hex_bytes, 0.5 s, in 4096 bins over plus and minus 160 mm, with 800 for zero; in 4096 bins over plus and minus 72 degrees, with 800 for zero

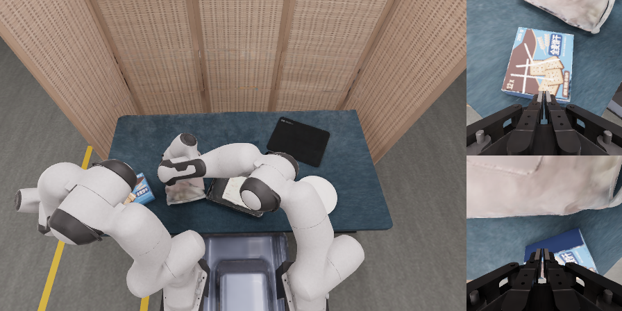R -361 1131 562, -54 84 -4, 5 -2 -100, 4. L -587 1106 425, 43 84 33, 63 -2 -78, 3. Camera 1239, -1 86 51, 100 1 0

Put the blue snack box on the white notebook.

7857E58A28097E5808FBD6DB7FE850800801801FFF
